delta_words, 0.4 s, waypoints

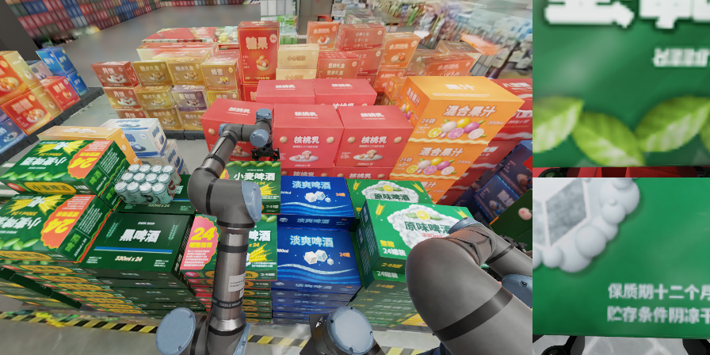R 712 799 275, 1 98 20, 99 2 -12, 87. L -22 786 892, 1 100 2, -100 1 6, 87. Camera 1865, -2 71 71, 100 3 0

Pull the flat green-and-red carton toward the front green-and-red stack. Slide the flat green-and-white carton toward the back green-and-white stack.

R left 3 near 6 tipaway 0 open 1 L right 1 down 1 away 2 tipaway 0 open 1
